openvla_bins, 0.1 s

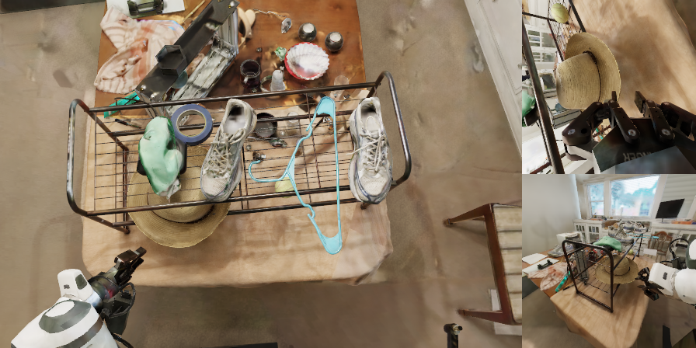R -329 223 1028, 42 -41 81, -35 75 56, 38. Camera 1260, 0 -27 -96

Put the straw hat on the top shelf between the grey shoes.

128 128 128 128 128 128 108
